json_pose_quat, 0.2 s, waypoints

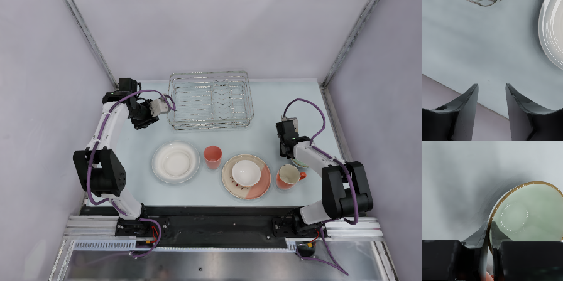R 307 -310 56, 52 -34 -79, -15 -94 30, 4. L 389 310 176, 39 -22 -89, -89 -34 -30, 37. Camera -176 11 955, 52 2 -86, 1 -100 -2
{"right": {"position": [0.307, -0.310, 0.056], "rotation": [0.169, 0.945, -0.028, 0.279], "gripper": 0.004}, "left": {"position": [0.389, 0.310, 0.176], "rotation": [0.027, -0.785, 0.576, -0.228], "gripper": 0.037}}

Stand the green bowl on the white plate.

{"right": {"position": [0.308, -0.298, 0.087], "rotation": [0.166, 0.945, -0.020, 0.283], "gripper": 0.000}, "left": {"rotation": [0.026, -0.784, 0.576, -0.228]}}
